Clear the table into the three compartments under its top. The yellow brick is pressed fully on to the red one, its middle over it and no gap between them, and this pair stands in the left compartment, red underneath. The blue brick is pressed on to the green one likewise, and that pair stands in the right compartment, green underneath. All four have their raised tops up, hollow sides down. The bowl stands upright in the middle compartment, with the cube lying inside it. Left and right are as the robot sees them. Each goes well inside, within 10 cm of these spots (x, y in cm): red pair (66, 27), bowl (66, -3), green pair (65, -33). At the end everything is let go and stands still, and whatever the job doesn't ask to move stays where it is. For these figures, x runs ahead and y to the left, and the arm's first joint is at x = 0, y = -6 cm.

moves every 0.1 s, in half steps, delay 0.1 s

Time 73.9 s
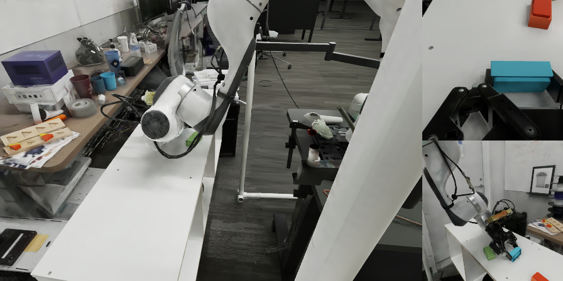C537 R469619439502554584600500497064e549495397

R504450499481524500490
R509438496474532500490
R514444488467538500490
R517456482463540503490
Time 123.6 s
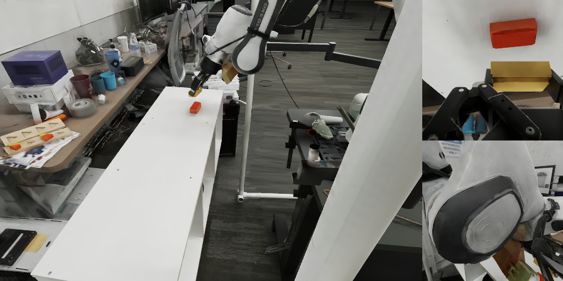C537 R483602470452586519462500407064e577467429

R490542492503480512490
R487540492503482508490
R487536492502484506490
R488528496501488504490
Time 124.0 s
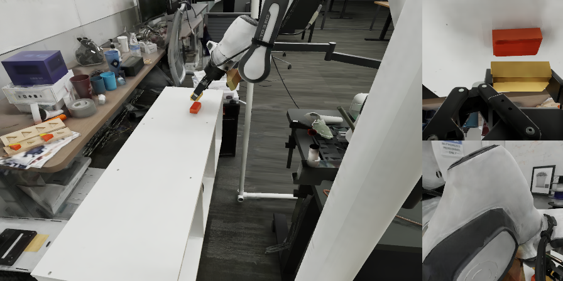C537 R484606470447583517469500405064e575471433

R486524500502490503490
R484524501502490503490
R484526501502490503490
R484528501502490503490
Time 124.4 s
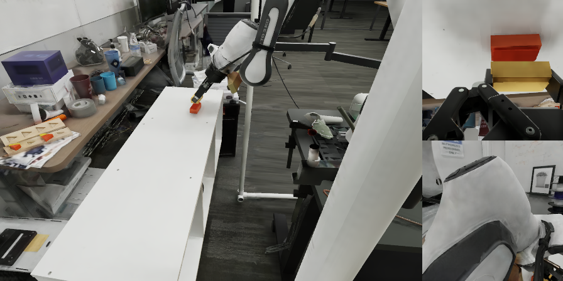C537 R484608469445582517470500405064e574473434

R485524503501492502490
R486520504501492502490
R484516505501492502490
R486512504501492502490
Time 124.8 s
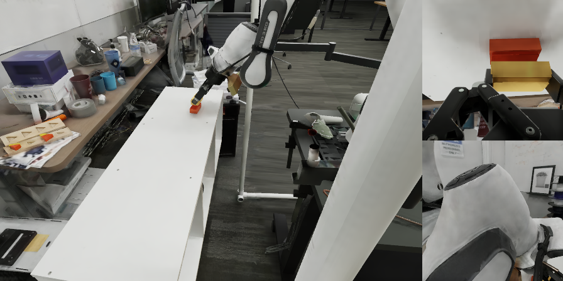C537 R484610469445582516471499404064e573474435

R486512504501492502490
R488512503501494502490
R491510501
R494506499
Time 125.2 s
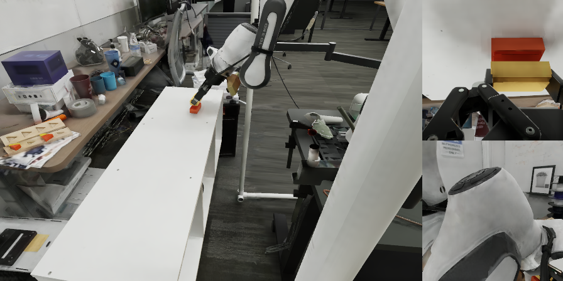C537 R483611470444581516473500404064e573476436

R495502496
hold
hold
R503496501
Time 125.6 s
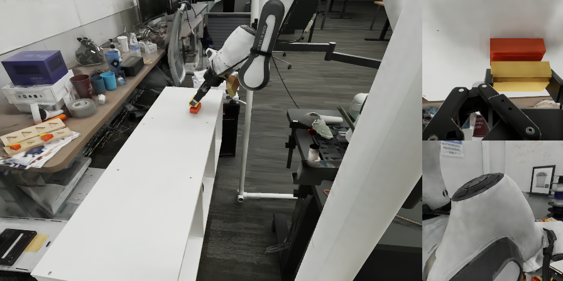C537 R482612470443581515474500403064e572477437

R504498499
R504498499
R504498499
R504498499
R504498499
R504498499
R503504501
R503510501
R503514501
R503514501
R501512502
R501510502
R499508503
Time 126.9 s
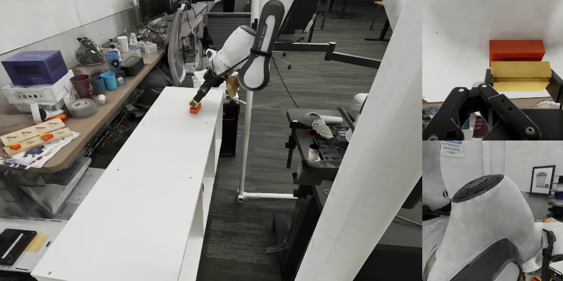C537 R482612469444581515474500403064e572477437

R501508504
R499508503
R499508503
R499506503
R498504504
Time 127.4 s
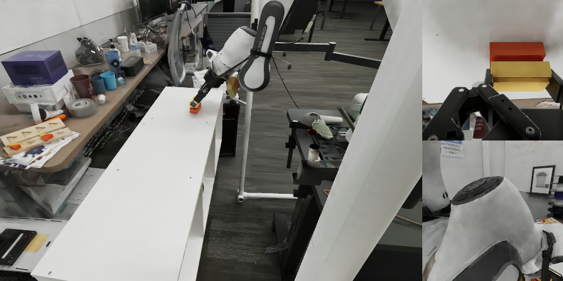C537 R482613470444581515474500403064e572478437

R497500502
R494498502
R496498501
hold
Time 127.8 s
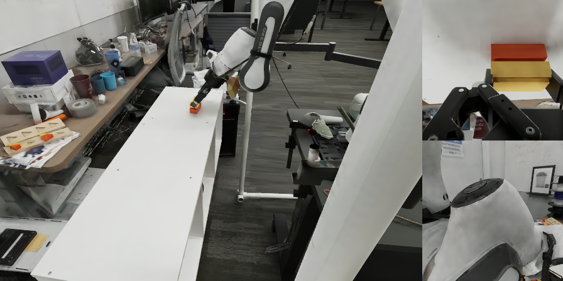C537 R482613470444581515474500403064e571478438

hold
hold
R500502500
R500504500
